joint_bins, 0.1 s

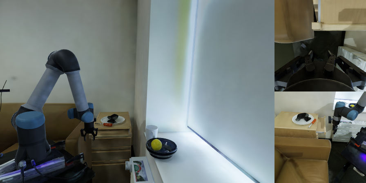R joints -184 -60 137 -167 -90 -48, 405 104 -15, -1 0 -100, 69 -72 0, 56. Camera -216 -844 527, 80 59 -13, 60 -80 1

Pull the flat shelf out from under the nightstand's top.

128 125 128 133 128 128 227
